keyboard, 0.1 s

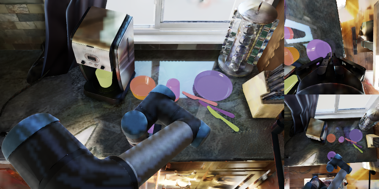R -10 926 432, 5 97 25, -19 25 -95, 3. Camera 997, 0 81 58, 100 0 0

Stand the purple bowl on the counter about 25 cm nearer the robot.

> x3
